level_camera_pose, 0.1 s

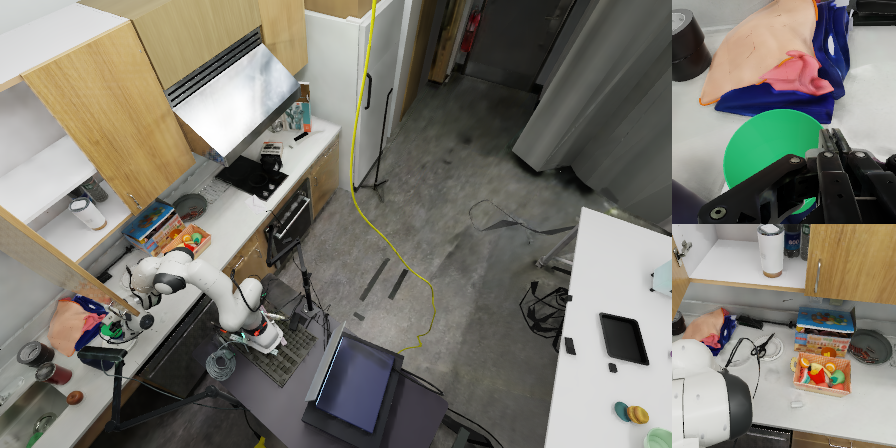R -1156 1715 604, -81 55 20, 36 20 91, 4. Camera 1871, 0 81 58, 100 0 0
R211929401419555520536520591004

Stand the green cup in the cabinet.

R214919401420556521536518592000
